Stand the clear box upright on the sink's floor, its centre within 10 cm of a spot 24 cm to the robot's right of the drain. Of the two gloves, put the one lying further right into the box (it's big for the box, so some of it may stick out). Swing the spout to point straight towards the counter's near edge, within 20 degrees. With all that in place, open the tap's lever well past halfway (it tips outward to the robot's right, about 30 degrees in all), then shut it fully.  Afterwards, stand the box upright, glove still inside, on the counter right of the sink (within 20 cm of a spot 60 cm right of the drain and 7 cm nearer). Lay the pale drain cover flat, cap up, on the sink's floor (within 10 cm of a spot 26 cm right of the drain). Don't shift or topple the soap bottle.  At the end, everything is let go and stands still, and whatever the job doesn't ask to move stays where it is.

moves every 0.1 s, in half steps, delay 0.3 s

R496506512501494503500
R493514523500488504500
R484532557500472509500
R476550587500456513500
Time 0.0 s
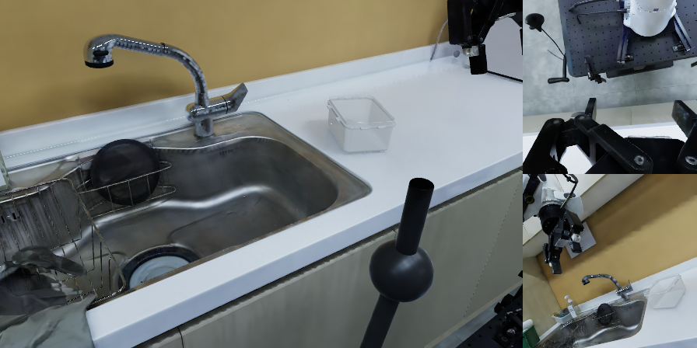C533 R583547386528592474410516460088e610479295

R469568617500442518493
R466578633502434519493
R465582644502428519492
R464582648502426519500
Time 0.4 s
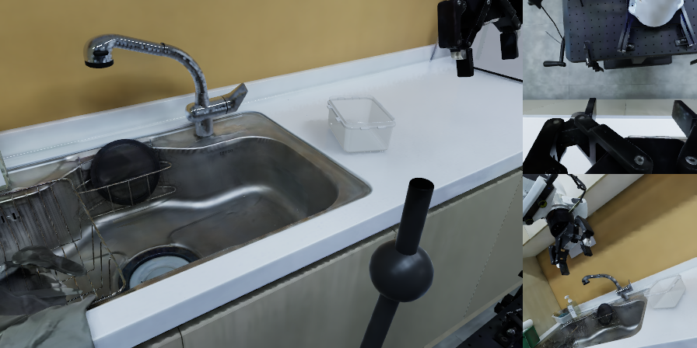C533 R580551394526594479415511448087e609478299

R464578650502426519494
R462574653502426519500
R459572654502426519493
R452572655501426521500
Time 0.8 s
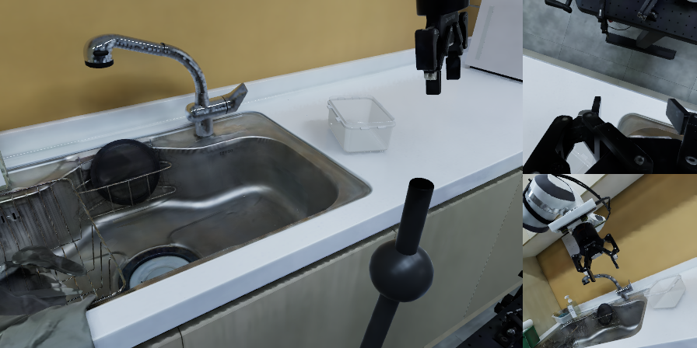C533 R574565414520597488438504422077e605476311

R449574656500426522494
R448574658500426522500
R451580648501432521495
R457586637500438518500
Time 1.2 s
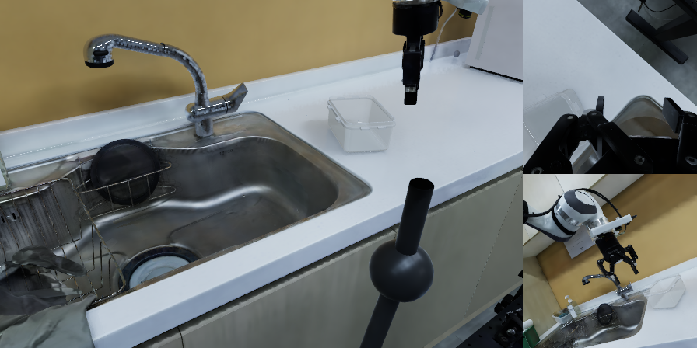C533 R568578437512599497476500403069e597476329

R469596599500458513500
R483602568500476509500
R491584540500488504500
R492562525500492504500
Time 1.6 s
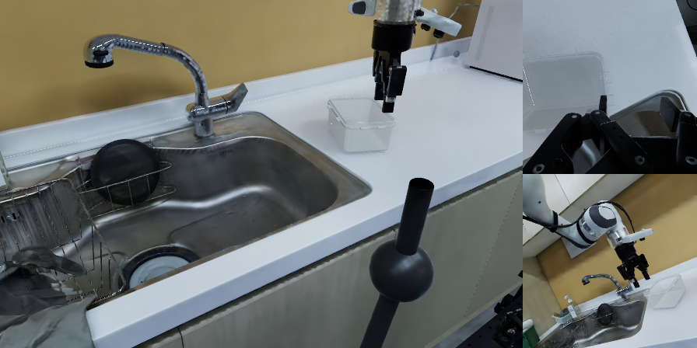C533 R563589453504600499504499400064e589480343

R490528520502496505500
R490506515502498505500
R491496513502498505500
R491494513502498505500
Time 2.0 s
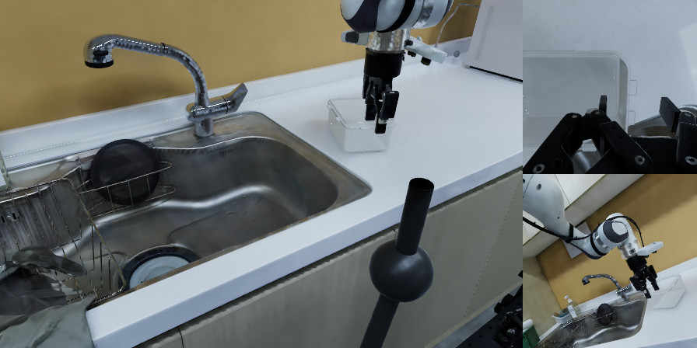C533 R562604458503600499511498401064e584485353

R492494512
R492496512
R494496508
R496500507
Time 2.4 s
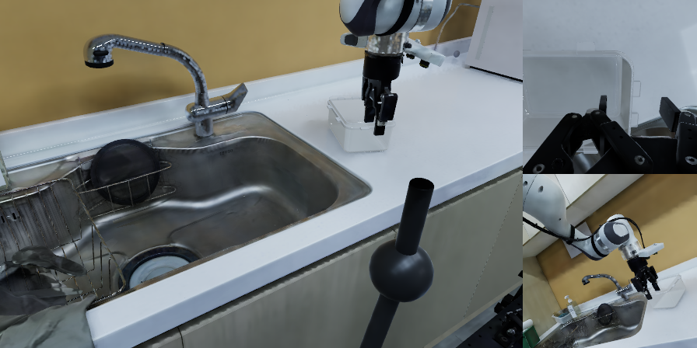C533 R562604458503600499511499401064e583486353

R498502504
hold
hold
hold
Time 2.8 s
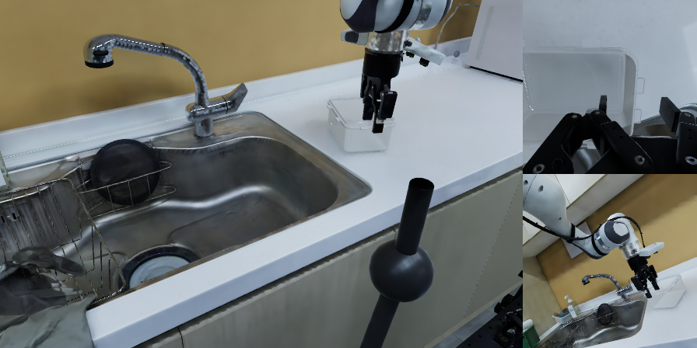C533 R561603459501600500512500401064e584486354

hold
hold
hold
R501512498500500500478
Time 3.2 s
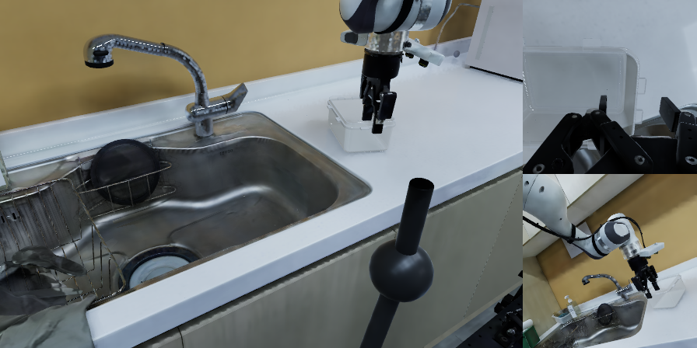C533 R561603459501600500512499401064e584486354

R502524496500498500478
R502526496500498500461
R503524495500500500470
R504516493500500500460
R504508493500500500467
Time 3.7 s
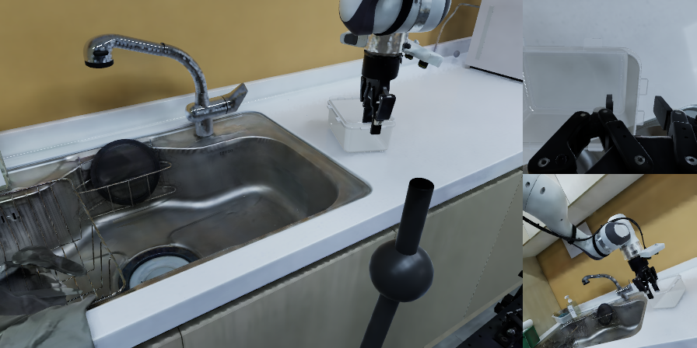C533 R561605460501600500513500401042e583486355

R502504492500500500476
R502502492500500500486
R497488492500500500493
R494474490500500500493
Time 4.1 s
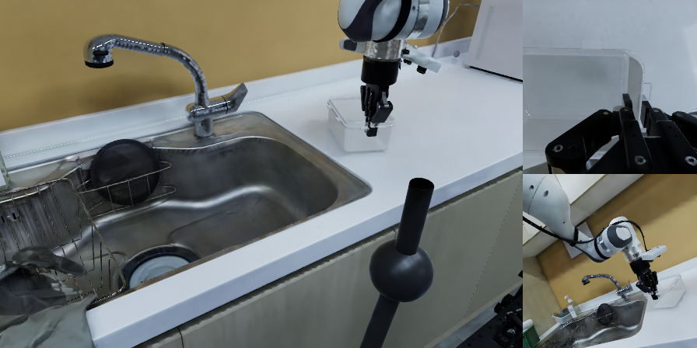C533 R561607460501600500513499401011e583487356

R480448487500502500493
R468422484
R428426465500522500493
R396440449501540498493
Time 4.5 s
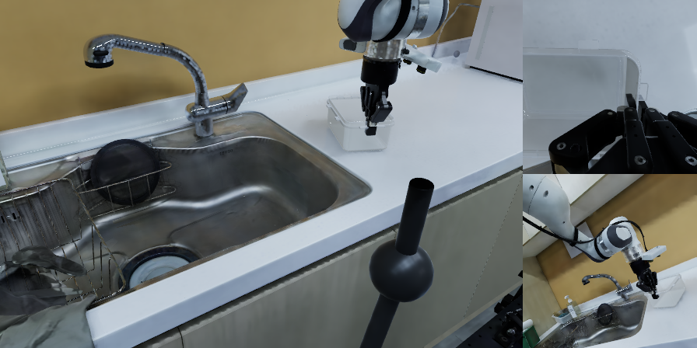C533 R560606460501600500513500401007e583487355

R367464432500552496493
R355484423499558493493
R357494420500562491493
R363494425500566491493
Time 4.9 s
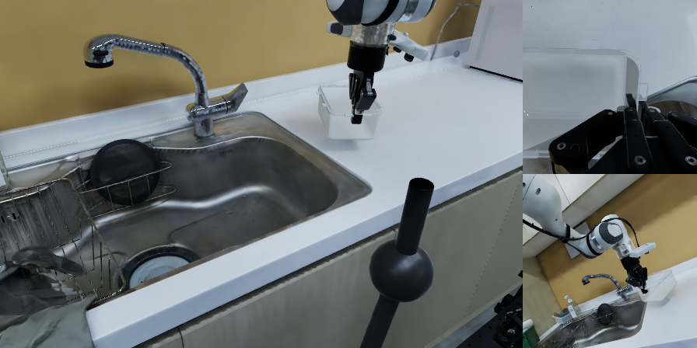C533 R546598457497600501499501400007e581485352

R367496432503566490493
R366496440503566490493
R365498448503566490493
R361500451504568488493
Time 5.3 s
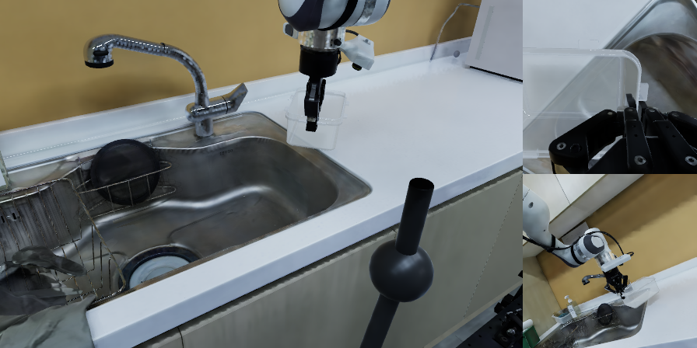C533 R520598444498600500469499405007e575485348

R365510456504566488493
R371516458504562488493
R389542468504554488493
R406562477504548488493
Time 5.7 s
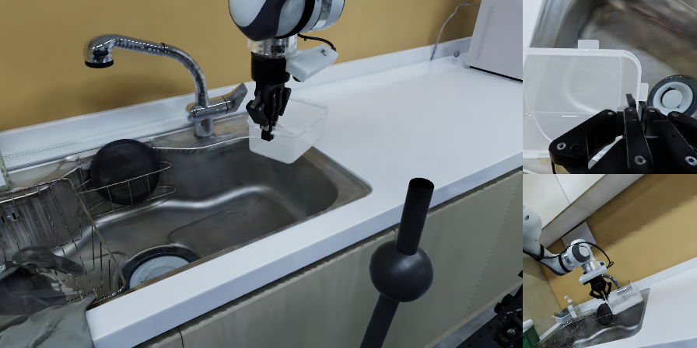C533 R497599434498600500440499420007e568488347

R430596491504536488493
R445622501504528488493
R459646510505522489493
R464660513506516492493
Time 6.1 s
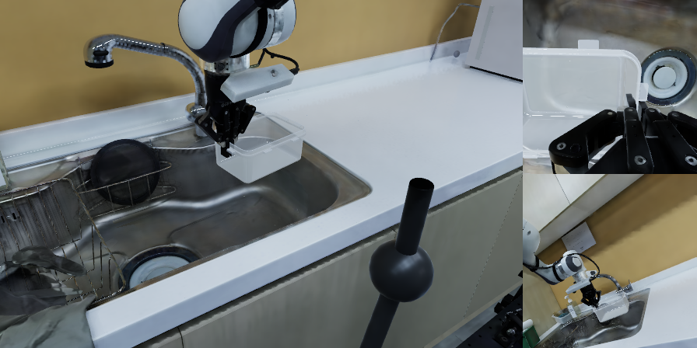C533 R480607427500600500423499436007e558494349

R465664511505514494493
R464664509505512494493
R467640508505510496493
R469616509505510496493
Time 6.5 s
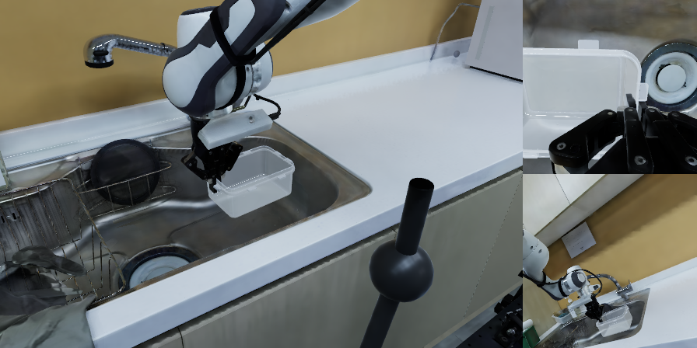C533 R475627427502600500418501442007e550503354

R477582510504508497493
R481556511504506497493
R486538509504504497493
R490530506
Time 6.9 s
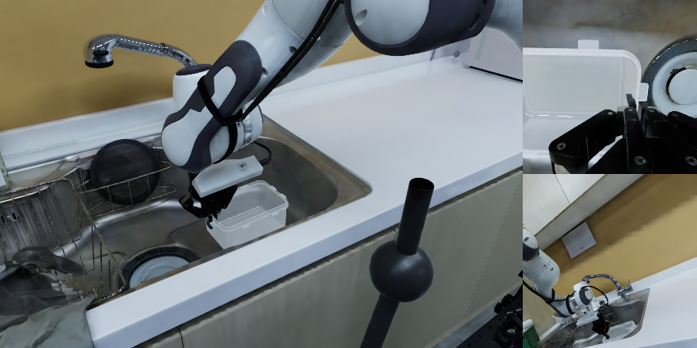C533 R472650426503600500416503445007e542516359

R491518504
R492510503
R495504502503504499533
R496506500503504499533
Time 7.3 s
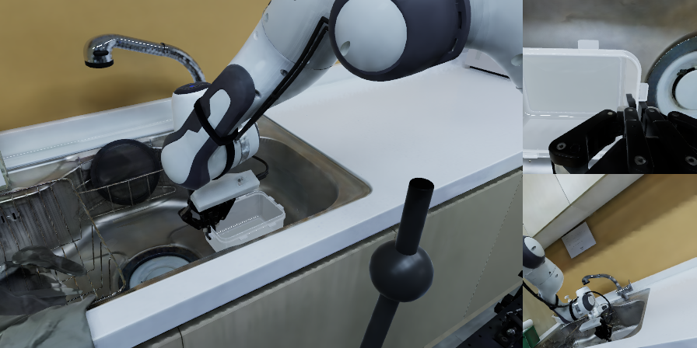C533 R470657427503600501416503445007e539522360

R497506501501504498532
R498504499502504496522
R500500500502502496514
R501498498502500496505
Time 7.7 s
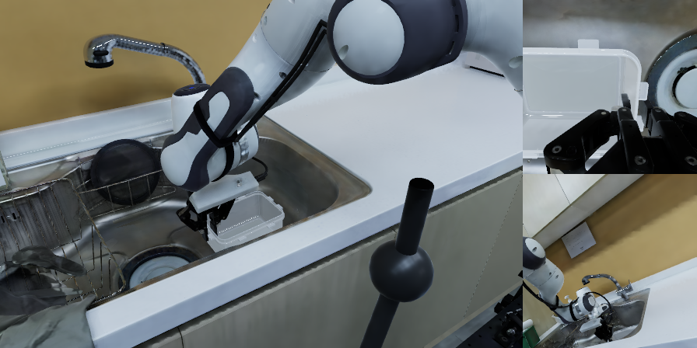C533 R470657428503600501416503446022e539523361

R504498500
R506498501
R509498505
R509498505
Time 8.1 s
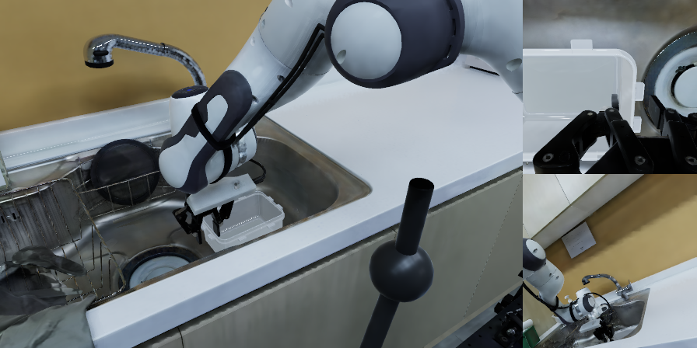C533 R469658427503600501415503447040e538524360

R506498501
R504498500
hold
hold
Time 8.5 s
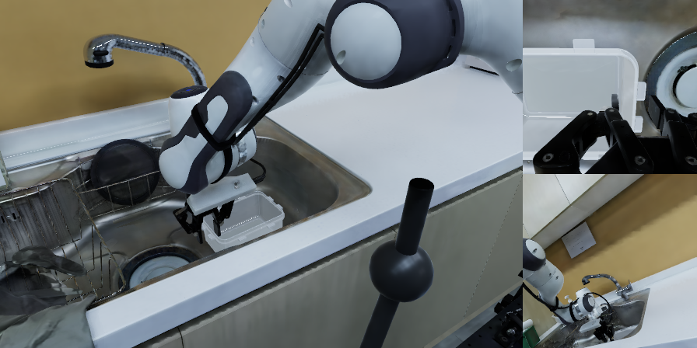C533 R470658428504600502415505447040e538524360

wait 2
R500482500
R500468500
R499430493499502502500
R498396486
R486372452504510502500
